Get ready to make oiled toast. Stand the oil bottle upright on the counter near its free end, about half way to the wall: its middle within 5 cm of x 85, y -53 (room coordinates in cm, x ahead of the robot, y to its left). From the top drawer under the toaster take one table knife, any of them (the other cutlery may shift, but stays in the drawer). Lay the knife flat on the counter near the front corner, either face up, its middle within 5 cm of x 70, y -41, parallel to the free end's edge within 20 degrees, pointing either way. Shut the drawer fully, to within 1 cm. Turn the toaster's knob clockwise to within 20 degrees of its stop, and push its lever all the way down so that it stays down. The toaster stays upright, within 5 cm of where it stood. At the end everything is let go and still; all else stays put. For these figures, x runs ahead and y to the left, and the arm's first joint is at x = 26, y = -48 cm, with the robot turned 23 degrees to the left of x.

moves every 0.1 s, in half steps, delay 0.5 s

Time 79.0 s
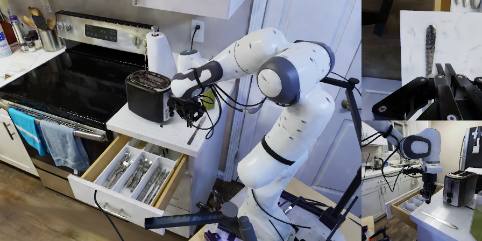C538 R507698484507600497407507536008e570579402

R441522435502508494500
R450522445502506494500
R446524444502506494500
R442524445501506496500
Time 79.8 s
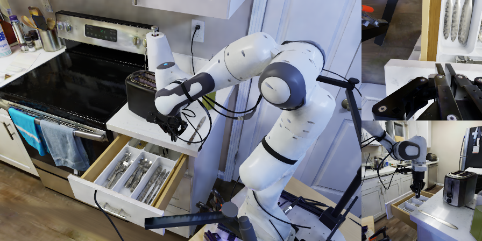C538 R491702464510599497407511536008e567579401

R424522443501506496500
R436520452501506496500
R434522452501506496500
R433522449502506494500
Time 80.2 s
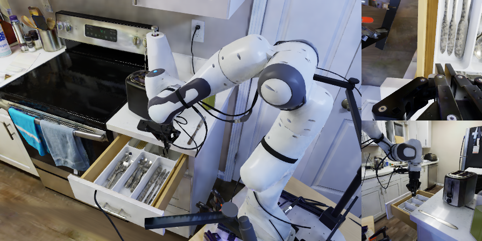C538 R484704456512599497407512536008e564579401

R426524443502506494500
R436520454502506494500
R436522452502504494500
R434522452502504492500
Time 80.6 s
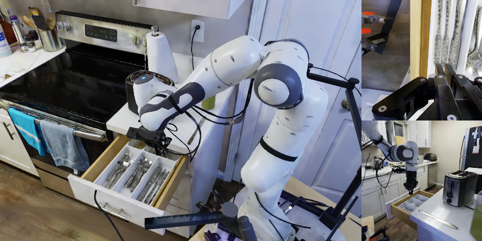C538 R475706447513599497408513536008e560580404

R428522444504504493500
R436520454504504493500
R433522449503504495500
R431522449502506494500
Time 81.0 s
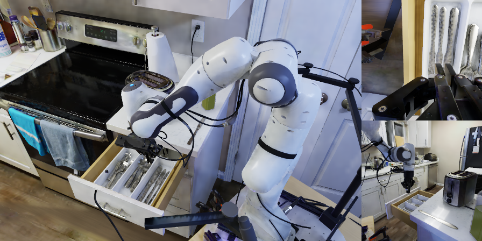C538 R468707439514599496408514536008e556581406

R424524443502506494500
R436522452502506494500
R433524449503504495500
R429526448503504495500
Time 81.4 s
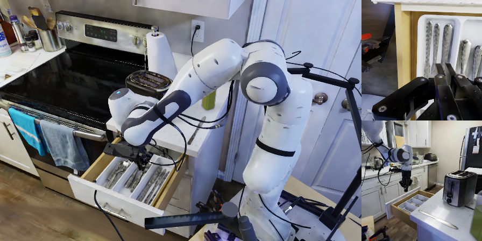C538 R459709430516599496408516536008e549583409

R423528440503504495500
R434524452503504495500
R436536452505506495500
R434546453509506496500
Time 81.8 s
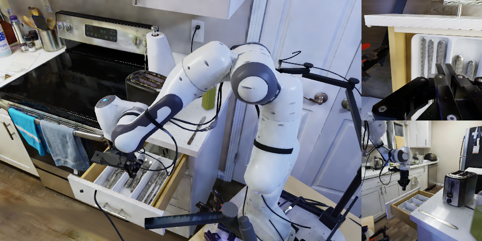C538 R451711421518598496408518536008e543586412

R432552451511504499500
R435566450515504500500
R436578452516504500500
R440582459518504503500
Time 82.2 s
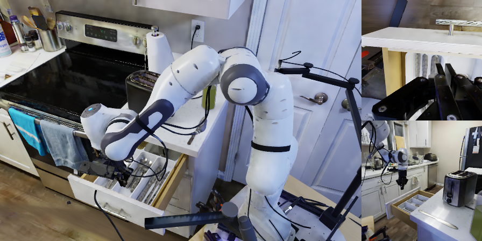C538 R444714414520598497409519536008e535590413

R445592467521504506500
R447600474525504509500
R448606476527504509500
R456584480520504509500
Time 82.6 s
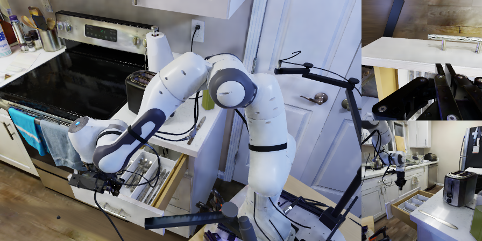C538 R437722406521598504409518536008e527595414

R458586480520502509500
R457590482520502511500
R457596484524502512500
R466592495520502511500
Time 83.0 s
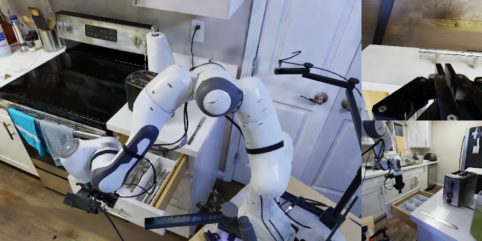C538 R433734402520597515408513538008e518602412

R477582508518502511500
R492558539510502509500
R502536563506502510500
R502520554502502509500
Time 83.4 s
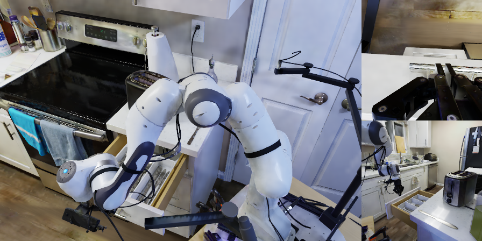C538 R431743401518595525408508538008e512607409

R516512564500502506500
R530508582
R539504595
R548500608
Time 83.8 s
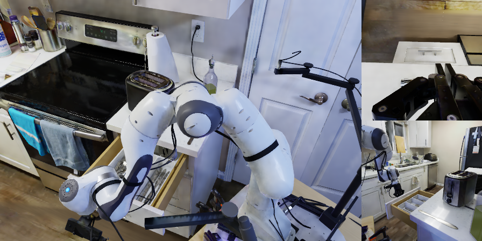C538 R431752405517593531408504538008e508612408

R553496613
R555494614e535464530
R542492584e530470518
R542492577
